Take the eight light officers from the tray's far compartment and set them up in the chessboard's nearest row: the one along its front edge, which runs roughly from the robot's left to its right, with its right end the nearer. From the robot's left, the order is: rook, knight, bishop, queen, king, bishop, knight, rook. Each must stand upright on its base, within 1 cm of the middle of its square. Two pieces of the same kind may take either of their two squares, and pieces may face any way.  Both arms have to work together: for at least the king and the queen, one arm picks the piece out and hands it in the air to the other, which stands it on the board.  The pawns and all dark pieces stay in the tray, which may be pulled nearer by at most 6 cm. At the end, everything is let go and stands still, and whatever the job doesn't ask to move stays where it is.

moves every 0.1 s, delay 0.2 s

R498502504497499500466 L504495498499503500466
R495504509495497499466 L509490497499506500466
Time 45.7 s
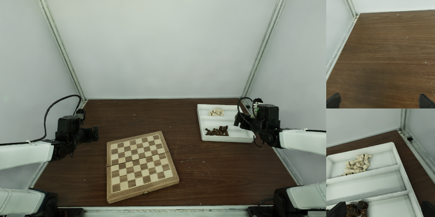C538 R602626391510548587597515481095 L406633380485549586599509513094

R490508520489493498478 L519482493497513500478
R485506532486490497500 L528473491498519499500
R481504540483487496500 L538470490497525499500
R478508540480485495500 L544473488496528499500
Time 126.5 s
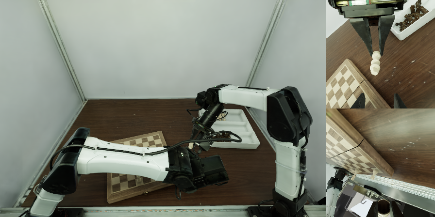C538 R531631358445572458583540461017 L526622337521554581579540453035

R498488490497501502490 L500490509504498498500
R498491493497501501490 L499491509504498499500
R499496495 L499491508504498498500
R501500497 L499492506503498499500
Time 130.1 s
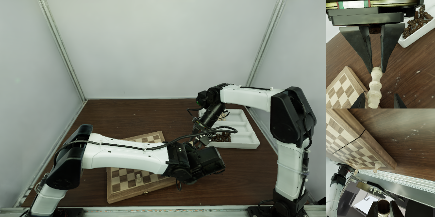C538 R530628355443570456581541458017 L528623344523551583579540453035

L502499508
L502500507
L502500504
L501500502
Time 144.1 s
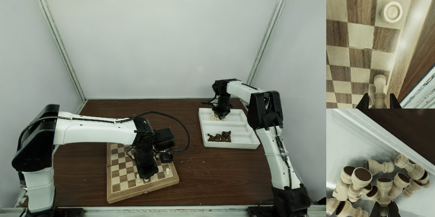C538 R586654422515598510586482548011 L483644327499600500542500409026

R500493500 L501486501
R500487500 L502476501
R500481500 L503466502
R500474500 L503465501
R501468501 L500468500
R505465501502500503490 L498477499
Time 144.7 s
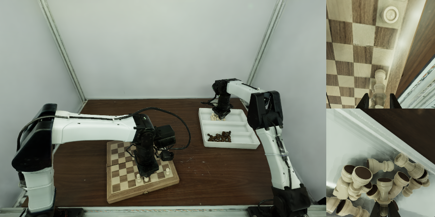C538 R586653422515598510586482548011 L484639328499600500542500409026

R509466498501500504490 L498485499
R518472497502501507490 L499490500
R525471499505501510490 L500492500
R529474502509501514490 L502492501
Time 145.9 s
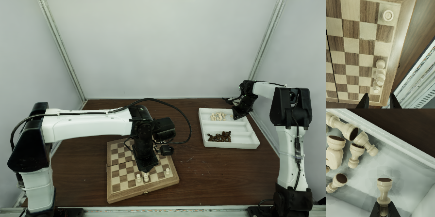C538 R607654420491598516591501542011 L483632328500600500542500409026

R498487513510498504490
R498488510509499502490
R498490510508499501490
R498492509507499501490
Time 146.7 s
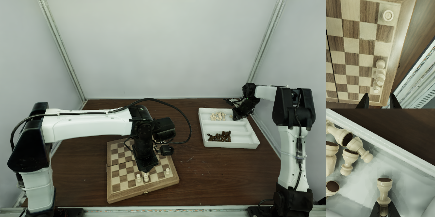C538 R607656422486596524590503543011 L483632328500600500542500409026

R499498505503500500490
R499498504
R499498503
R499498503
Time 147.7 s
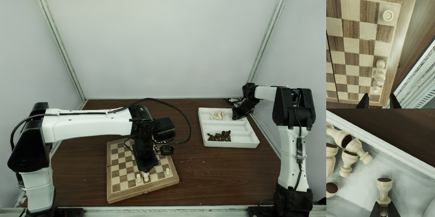C538 R607656423486595526590502543011 L483632328500600500542500409026

R500498501
R500498501
R501498501501500500514
R501498501501500500510
R500498501501500500509
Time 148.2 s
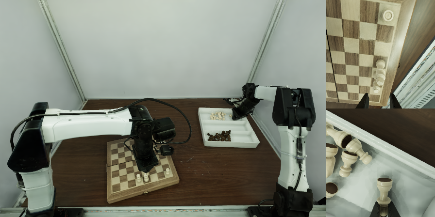C538 R607656424486595526590502543011 L483632328500600500542500409026

R500497500
R500497499
R501497499
R500497499
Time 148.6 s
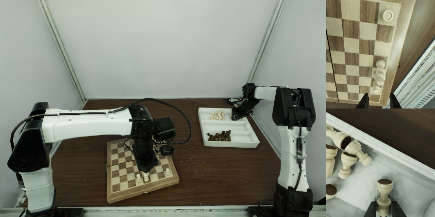C538 R607657424485595527590501544021 L483632328500600500542500409026

R500497499
R500496499
R501495498
R501490497
R501485496
R501475496
R501465497
R500461503499501499500
R498458511498501498500
R497468513497502497513
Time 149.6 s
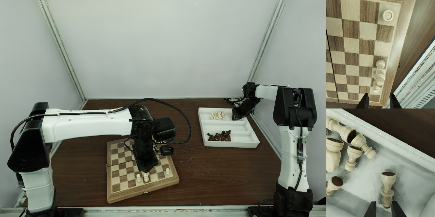C538 R607654422485596524590503543021 L483632328500600500542500409026

R496488508494502497513
R493515499488503498509
R492526495486502499500
R494521496489502499500
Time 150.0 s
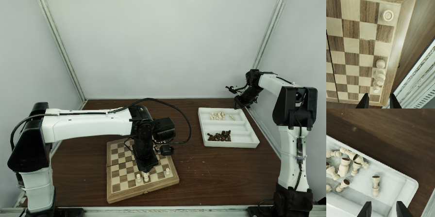C538 R608639428489595530591498542033 L483632328500600500542500409026

R496512497492502499500
R498506499495502499500
R497506500497501500500
R497509499497501500500
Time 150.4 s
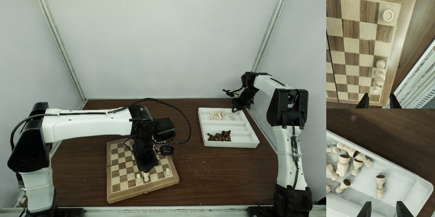C538 R607643427490597521591500541033 L483632328500600500542500409026

R496511499497501500500
R496511499497501500500
R497510499497500500500
R498508500
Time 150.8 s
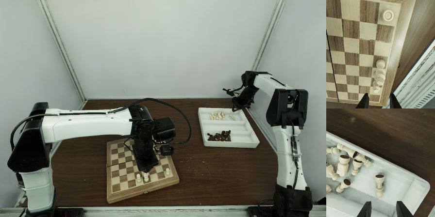C538 R607643427491597521591500541033 L483632328500600500542500409026

R500502501
R501497502
R501494502
R501495502
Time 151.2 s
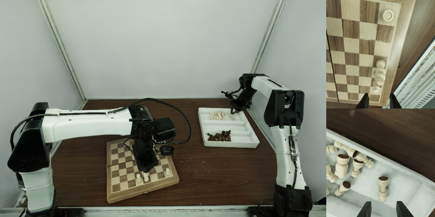C538 R606647427490598517591502541033 L483632328500600500542500409026

R501495502
R500496501
R500497500
R501498500
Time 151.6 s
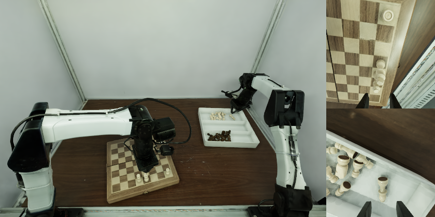C538 R606646427490598518591501541033 L483632328500600500542500409026

R500498500
R500498500
R500498500
R500498500
R500498500
R500498500
R500498500
R500498500
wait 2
R500499501
R499501502
R498504503
R497507504
R497512505
R496516506
R496520506
R496525505
R496525503
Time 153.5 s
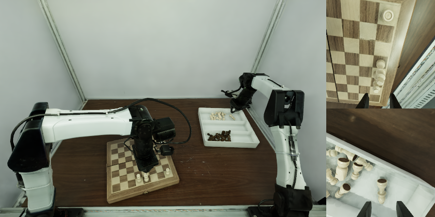C538 R605646428491598520591501541033 L483632328500600500542500409026

R497526502
R497528502497500501500
R497530501497501501500
R497533501496501501500
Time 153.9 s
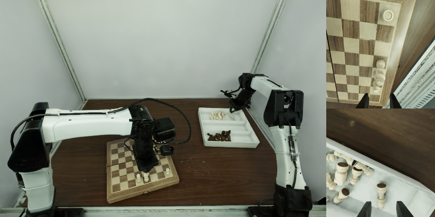C538 R605646430491597522591500541033 L483632328499600500542500409026

R497535500496500500500
R497532500496500500500
R497530500496500500500
R497527499496500500500
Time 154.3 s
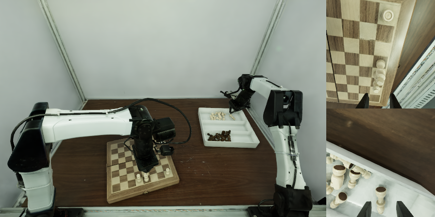C538 R605649430491597522592500540033 L483632328499600500542500409026

R497526499496500501500
R497525499496500501500
R497525498496500501500
R498523498496500500500
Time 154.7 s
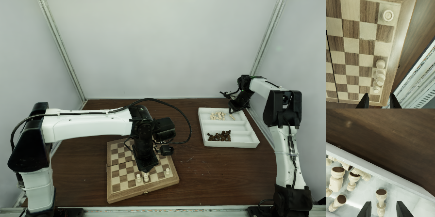C538 R605650431491597522591500540033 L483632328499600500542500409026

R498515498
R499504500
R500498501
R501496501
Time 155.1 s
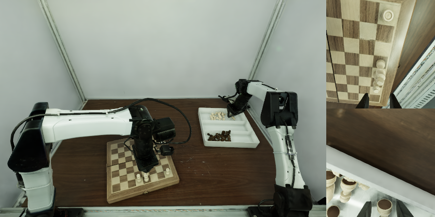C538 R604656430490598518591502540033 L483632328499600500542500409026

R501496501
R501496500
R501497500
R501497500
R501497500
R501497500
R500497500
R500497500
R500497500
R501497500
R500497500
R500497500
R501497501
R500496501
R500496501
R500496501
R500497501501500500475
R500497501501500500475
R500497501501500500484
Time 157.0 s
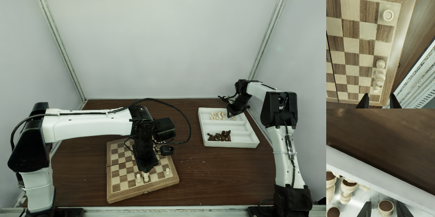C538 R604657430490598518591502541029 L483632328499600500542500409026

R500497501501500500494
R500497501501500500494
R501497501500500500494
R500498500
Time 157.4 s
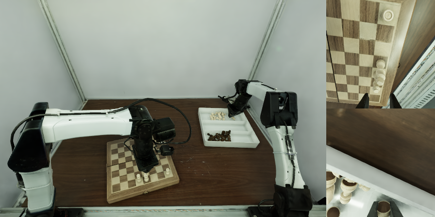C538 R604657430490598518591501541016 L483632328499600500542500409026

hold
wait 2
R500497500
R500495500
R501490500
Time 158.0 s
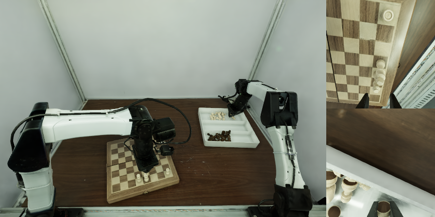C538 R604656430490598518591501541016 L483632328499600500542500409026

R501487499
R502480496
R502474494
R503472490
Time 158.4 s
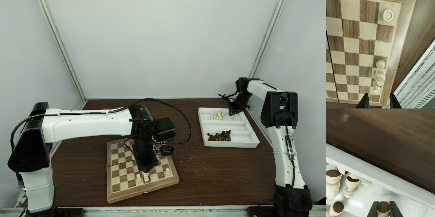C538 R604653430490598519591501541016 L483632328499600500542500409026

R503468489
R503472491
R503480493
R503490494
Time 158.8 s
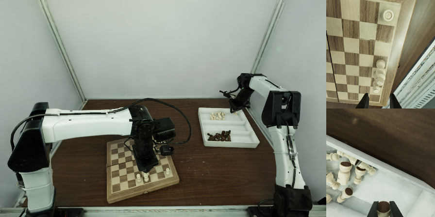C538 R604646429490598519591501540016 L483632328499600500542500409026

R503497495
R503500497
R503499498
R503499499
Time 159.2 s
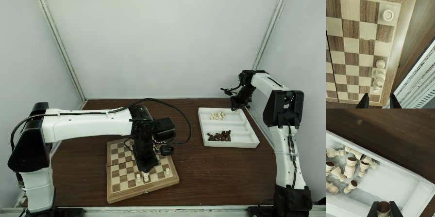C538 R604642428490598519591501540016 L483632328499600500542500409026

R504499499
R503499500
R502499500
hold
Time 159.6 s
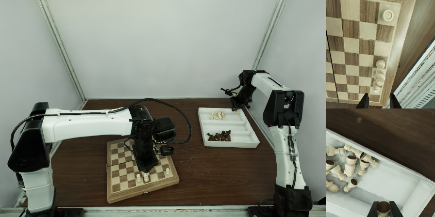C538 R604642427490598518592502540016 L483632328499600500542500409026

hold
hold
R494494497500502501490 L504498502502500498508
R489489493498504502490 L507496505504499497508
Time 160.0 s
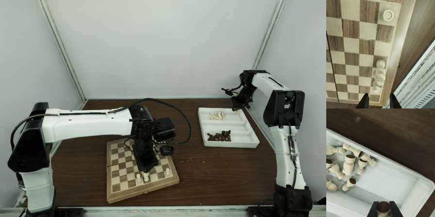C538 R605642427490598518591501541016 L483632328499600500542500409026

R478483485496507504490 L513492510508498495506
R470479478493511506490 L519489515512497492500
R465479476492512507490 L523486516513496490500
R458484472490513508490 L528484517515496488500
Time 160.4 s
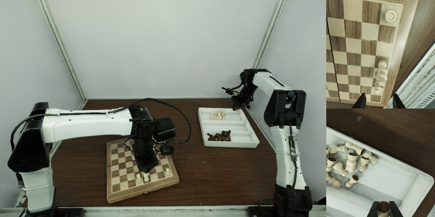C538 R604639425490598517593503538016 L484632329499600503542503409033

R457490470489515510490 L530481519516495487500
R456494468488517510490 L532478521517495486500
R455498465486518511490 L533477522518494485500
R454501464486518511490 L535476523519494484500
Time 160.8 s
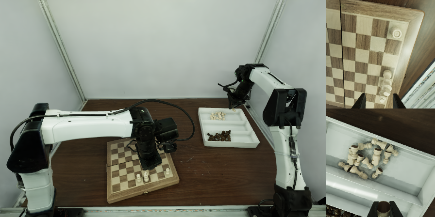C538 R594632419487598513596509528016 L488632332504599513543510410033

R454502465486518511490 L535476523519494483500
R454503464485519511490 L535476524519494483500
R454501467486519511490 L535477524519494483500
R454501466486519511490 L534478524518494483500
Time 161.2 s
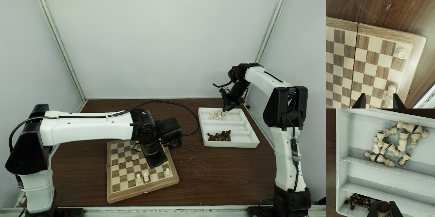C538 R582630410480598506597519513016 L494630336511596527546519414033

R454501466485519510490 L533480523518494483500
R454500466486519510490 L532482523518493484500
R454500468486519510490 L531484522518493484500
R454501467486519511490 L532484522518493484500
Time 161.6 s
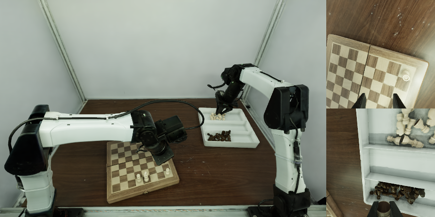C538 R570628401473596500596527497016 L501626342520589541551527418033

R454500470486519511490 L531484522518494485500
R454500470486519511490 L531483522518494485500
R454500471486518511490 L531482522518494484500
R454501470486518511490 L531480522519494484500
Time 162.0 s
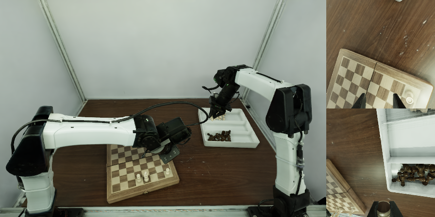C538 R558626392466594495592533480016 L507625346526580554556533424033

R454501470486518510490 L531480521519494484500
R455504471486518510490 L530479521519494485500
R459507475487517509490 L528479520517495486500
R464509479488515509490 L525479518516496487500
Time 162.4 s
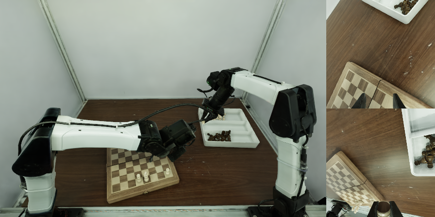C538 R546624383457590492585537464016 L513624351530569565563537432033

R470510484490513507490 L521480516514496488500
R477509489492510506490 L517480512511497489500
R480510490493508505490 L516483512510497491500
R483510490493507505490 L515486512508498492500
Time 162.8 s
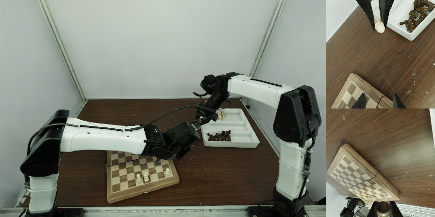C538 R537625377451587491578539451016 L519622355533559573567540437033

R484511489493506504490 L515489513508498492500
R484511489493505504490 L514488513507498492500
R485511490494504504490 L514484513507497491500
R488510492495503503490 L512484513506497492500
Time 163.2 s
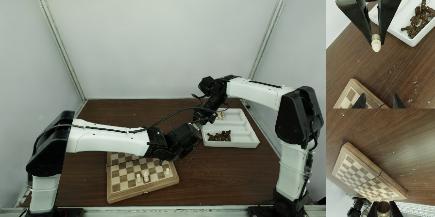C538 R534626376448585492574539445016 L521623357534556576568542439033

R491509493495502502490 L511485514506497492500
R493507494496501502490 L511483514505498492500
R494508493496501502490 L510480514505498492500
R494508493496501502490 L508478513505497492500
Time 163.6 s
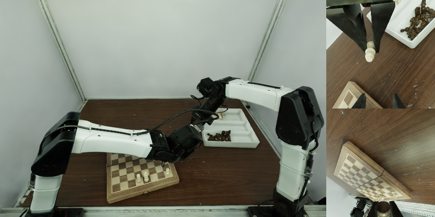C538 R532626375447584492572540443016 L523625358534554577568543440033

R494508493496500502490 L508478512505497492500
R495507494496500501490 L508478511504497492500
R496505497 L508478511504497491500
R498505498 L507479509504498492500
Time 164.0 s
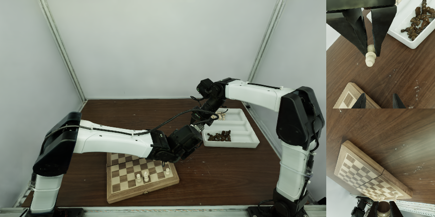C538 R531627374446584491571540442016 L523625358534554577568543440033

R500505499 L504485507503498494500
R500505499 L502492503502499497500
R501505500 L501495501
R501504500 L500498500
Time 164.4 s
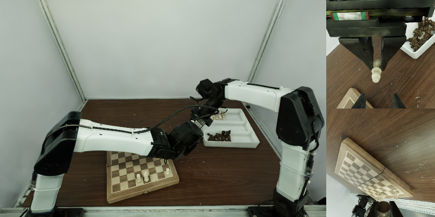C538 R530627373445583490571540441016 L525621361536549580571540443033

R501504500
R501504500
R501504500
R501504500
R501503500
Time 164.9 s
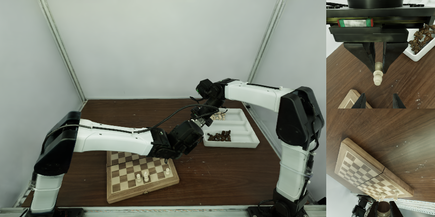C538 R530627373445583490571540441016 L525620361536548580572540444033

hold
hold
hold
hold
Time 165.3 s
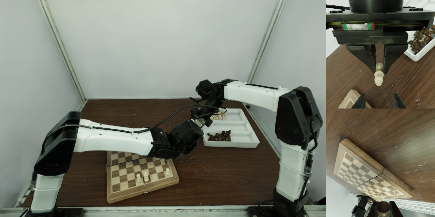C538 R530628373446583489571539441016 L525620361536548580572540444033

L500500500500501500500
L500501501500502499500
L502502504501503498500
L503504507501503497500
L504507509500503498500
L506509510500503498500
L506510507
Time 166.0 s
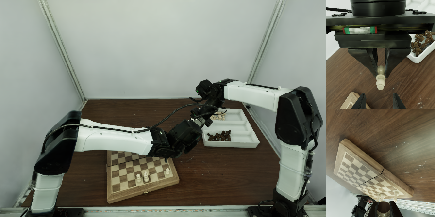C538 R530628373446583489571539441016 L526620363537546581572540444033

L507513505
L507516504
L508518504498502501500
L508518505
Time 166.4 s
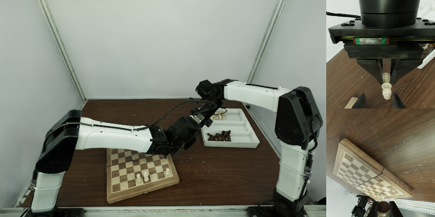C538 R530628373446583489571539441016 L526619366539544581573539444033

L508515506
L509511506
L509508505
L508506503
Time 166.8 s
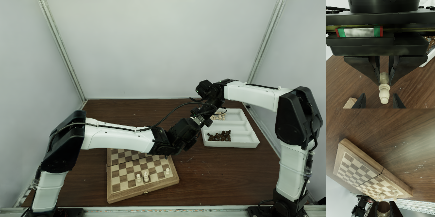C538 R530628373446583489571539441016 L526622367538546580572540443033

L507506501
L507506500
L507506500
L507506500
L506506500
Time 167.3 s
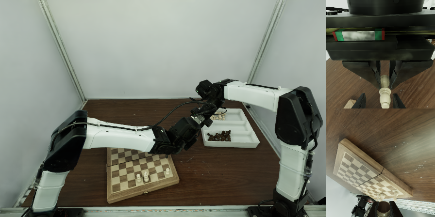C538 R530628373446583489571539441016 L527623368538546580572540443033

L503505500
L502501500
hold
hold
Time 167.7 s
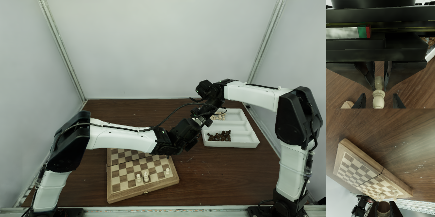C538 R530628373446583489571539441016 L528625368539546579571539442033

hold
hold
hold
L499500500500500500474
L499500500500500500474
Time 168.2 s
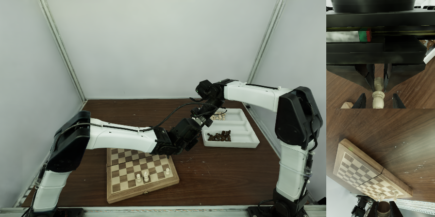C538 R530628373446583489571538441016 L529624368540546579571539442033

L499500500500500500483
hold
hold
hold
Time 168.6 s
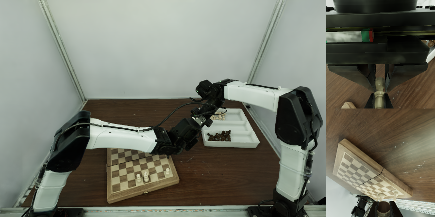C538 R531628373446583489571538441016 L529624368540546579571539442011

L500501500500500500504
L500501499
L500500500500500500490
hold
R499499500500500501514 L500500500500500500504
